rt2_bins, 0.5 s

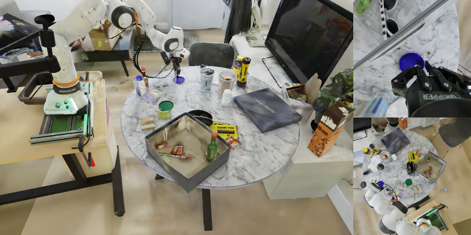R 639 276 20, -2 -1 -100, 0 100 -1, 20. Camera 307 -1080 907, 17 71 -68, 97 -24 -1

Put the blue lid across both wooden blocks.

0 128 128 128 128 128 128 255
